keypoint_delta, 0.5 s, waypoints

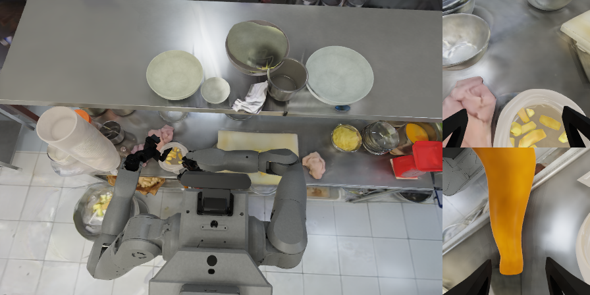R -130 1370 333, -1 100 1, -78 -1 63, 50. L -281 1260 437, 55 55 63, 76 -1 -65, 89. Camera 1409, 1 95 32, 100 -1 0

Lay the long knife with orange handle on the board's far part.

R502518494506499493499501499 L500500501500498498501499499
